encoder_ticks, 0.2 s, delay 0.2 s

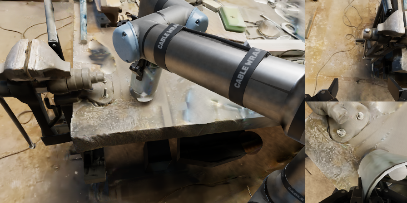R joints -66 -103 -98 -72 95 -20, 548 -182 138, -7 7 -100, 69 -72 -10, 5. L joints -45 -53 -111 -86 70 41, 375 366 369, 46 -3 -89, 1 -100 3, 87. Camera 76 0 699, 52 -28 -81, -29 -95 14
1299,879,938,1231,3133,1821,5,1540,1439,780,1068,2841,2510,87

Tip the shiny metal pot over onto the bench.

1299,881,942,1229,3134,1821,0,1540,1439,780,1068,2841,2510,87
